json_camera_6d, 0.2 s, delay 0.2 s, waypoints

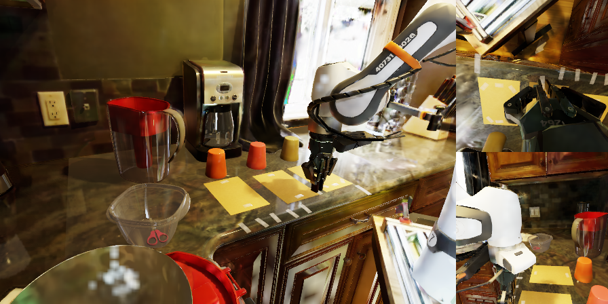R 263 103 768, 0 95 32, -82 18 -54, 13. Camera 416, 4 -93 -37
{"arm": {"position": [0.263, 0.103, 0.768], "rotation": [0.573, 0.266, -0.776, -0.820, 0.184, -0.542], "gripper": 0.013}}

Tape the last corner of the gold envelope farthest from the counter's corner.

{"arm": {"position": [0.263, 0.041, 0.894], "rotation": [0.037, 0.290, -0.956, -0.999, -0.021, -0.045], "gripper": 0.000}}
